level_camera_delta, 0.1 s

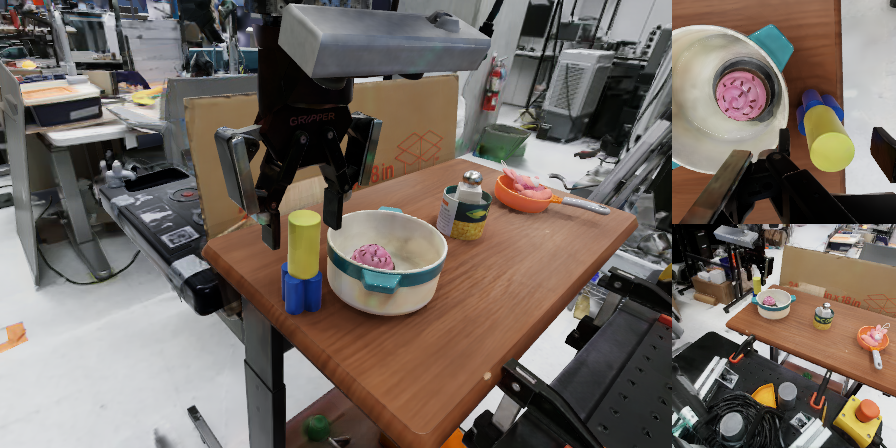R -19 175 309, 0 100 0, -80 0 -60, 62. Camera 264, 3 48 88, 100 -6 0

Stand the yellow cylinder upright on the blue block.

R502491500500500500500
